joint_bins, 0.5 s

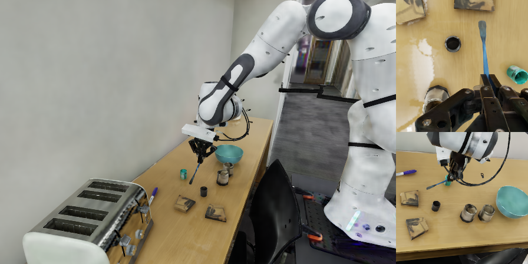R joints 15 23 -18 -128 19 154 73, 567 -41 152, 10 3 -99, 99 -4 10, 7. Camera 240 706 607, 39 -85 -37, -90 -43 2

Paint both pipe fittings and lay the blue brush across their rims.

211 124 53 112 24 130 249 1
